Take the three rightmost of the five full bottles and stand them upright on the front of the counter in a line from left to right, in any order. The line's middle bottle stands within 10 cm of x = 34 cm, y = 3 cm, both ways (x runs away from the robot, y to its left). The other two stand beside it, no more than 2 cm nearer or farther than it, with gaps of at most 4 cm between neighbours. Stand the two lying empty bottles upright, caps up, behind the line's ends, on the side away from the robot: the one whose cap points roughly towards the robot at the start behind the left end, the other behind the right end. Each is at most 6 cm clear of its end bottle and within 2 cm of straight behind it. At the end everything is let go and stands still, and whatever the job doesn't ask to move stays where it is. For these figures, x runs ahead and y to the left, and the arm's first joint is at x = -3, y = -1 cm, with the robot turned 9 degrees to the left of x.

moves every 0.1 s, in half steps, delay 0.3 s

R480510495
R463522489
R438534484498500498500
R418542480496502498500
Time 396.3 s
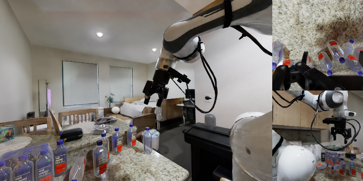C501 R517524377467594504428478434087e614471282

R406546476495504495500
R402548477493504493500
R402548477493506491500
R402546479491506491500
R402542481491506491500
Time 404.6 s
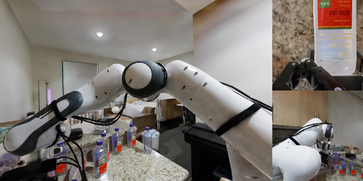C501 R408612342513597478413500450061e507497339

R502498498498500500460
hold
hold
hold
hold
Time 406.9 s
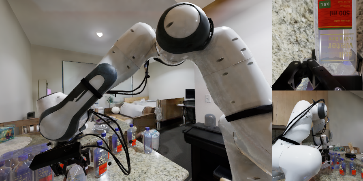C501 R441590361519596522404523483061e530468327

R578474554546520500490
R578472556547520498490
R580470556547520496490
R577468558547520496490
R575468558547520496490
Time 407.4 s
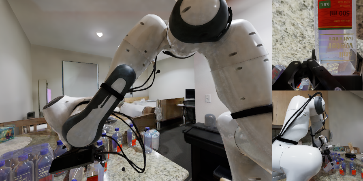C501 R457588372524587543403525504061e537463324

R573466560549520496490
R571466561549520496490
R569466561549520496490
R567468563549520498490
R567468563549520498490
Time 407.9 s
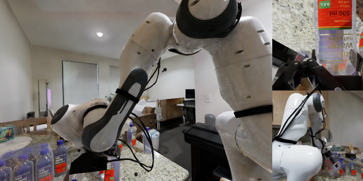C501 R473585382535573559406525525061e540461323

R564468565549518496490
R562468566549518496490
R558472568549518496490
R556476570549518494490
R553480571549518494490
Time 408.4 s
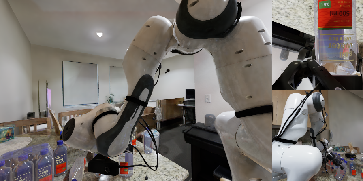C501 R489582393546555569412518545061e540461324

R551484573549516494490
R549488575543512493490
R547492575539510495490
R525492558527504495490
R520502553521500497490
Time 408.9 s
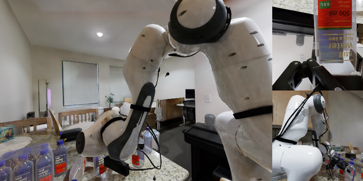C501 R504580404558536573420506560061e537463325

R514508548515498496490
R514512548512496498490
R505510541510496497490
R492520533506494499490
R481526526506492501490
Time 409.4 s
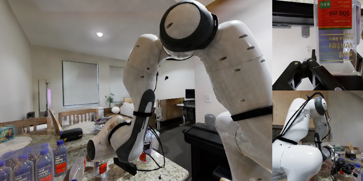C501 R513581411562527573423502564061e533466328

R477528521504492501490
R477528521504492501490
R477526521504492501490e464524497
R475524523504494501490e464524495
R473518523506494499490
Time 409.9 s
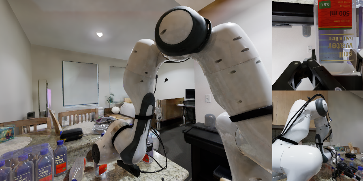C501 R516585413563527573424502565061e531467329

R469514518506492499490
R468512516506492499490
R466512516506492501490
R465508518506494501490
R465504518506494501490
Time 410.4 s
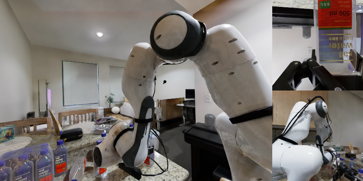C501 R517588414563527573424502565061e528469329

R465502520506494501490
R465502518506494501490
R465502518506494499490
R465502518506494499490
R470502516504494499490
R478502513504494499490
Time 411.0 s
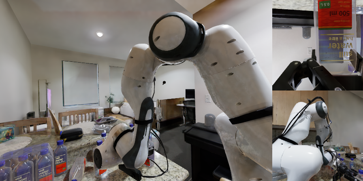C501 R516589414562527573424501564061e527470329

R489502509
R498502504
hold
R502502498
R504502497
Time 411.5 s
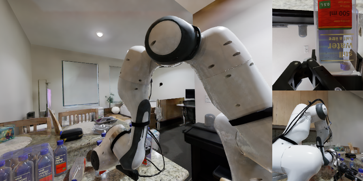C501 R512589416560524576422500562061e525472328

R504502497
R504502497498500502527
R504500497498500502527
R504500497498500502527
R504498499498502500520
R504474499500502500512
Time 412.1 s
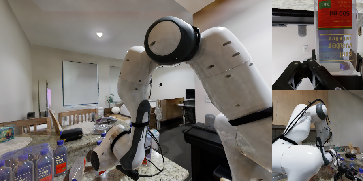C501 R512589416560524576421500562067e525472328

R504450499
R506424503496498501500
R507398507492496501500
R509400509476488501500
R513410510463480503500
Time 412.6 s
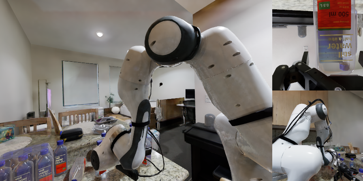C501 R512587417560525576422499562087e528470328

R516430514453474506500
R520448519449470508500
R523460523446468509469
R523466525446468509469
R521468525448468510471
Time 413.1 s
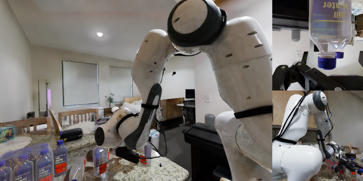C501 R511575421551540576416507553087e545460328

R517468526449466508481
R515470526451466508490
R515472524449468508500
R513474522448470510500
R511474524448470510500
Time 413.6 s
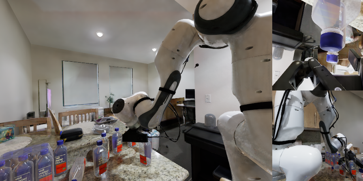C501 R513572427534565568407515532056e565455329

R507470527450468510500
R504468533450468510500
R503468537452468510500
R501470538452468510500
R497470538452466510500
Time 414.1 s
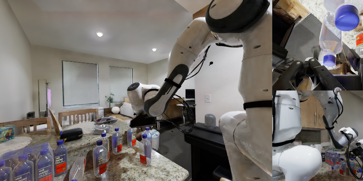C501 R516569432519586548402516510056e575454329

R493472537452466510500
R493476539453466506500
R493478535457468503500
R490480531466474500500
R487482527474480499500
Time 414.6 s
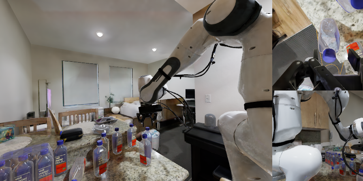C501 R518566438504597522401506489056e574454332

R485484522480484497500
R487484521482486500500
R492484519484488500500
R494484519484488500500
R496484518486490500500
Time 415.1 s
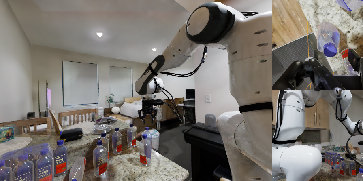C501 R518564442501600508403503477056e564456335

R494486513488492500500
R493490507492494501500
R492492503492494501500
R490492499494496503500
R490490497494496503500
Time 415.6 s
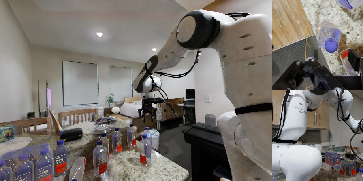C501 R519563445501600503404502474056e559457337

R490490497494496503500
R492490499494496501500
R494494501
R496498501
hold
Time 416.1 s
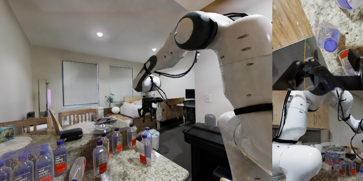C501 R518562445500600501404500472056e557458337

hold
hold
hold
hold
hold
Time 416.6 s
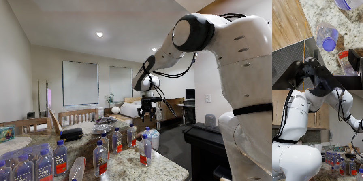C501 R517562445501600500404501471056e556458338

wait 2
R500518498
R500536498
R500552498
R502562500
R503560504
R503548506
R503540506
R501534506506500503500
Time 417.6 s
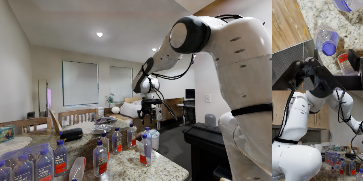C501 R517567444501600498404500472056e553459339

R501532506506500503500
R501532504506500503500
R501532504
R501532504
R501526504
